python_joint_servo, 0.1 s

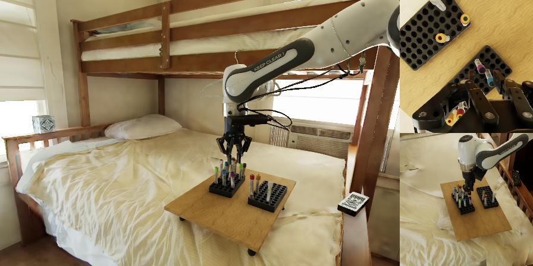R joints -14 25 13 -94 -6 114 28, 650 -40 341, -8 2 -100, 47 88 -2, 34. Camera 194 599 617, 69 -69 -22, -70 -71 3
arm.servo_j([-0.250, 0.439, 0.219, -1.633, -0.099, 1.993, 0.485])
arm.gripper.move(0.034)

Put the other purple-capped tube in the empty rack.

arm.servo_j([-0.249, 0.454, 0.218, -1.631, -0.103, 2.007, 0.487])
